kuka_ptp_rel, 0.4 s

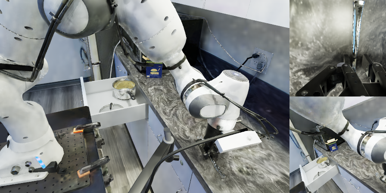R joints -35 38 14 -109 -12 145 -97, 587 -215 13, 1 3 -100, -99 15 0, 29. Camera 180 -556 582, 32 78 -54, 93 -38 0

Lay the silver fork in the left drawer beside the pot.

PTP_REL {A1 0.27, A2 0.11, A3 -0.29, A4 0.27, A5 0.34, A6 -0.33, A7 -0.64}
GRIP(25.5)
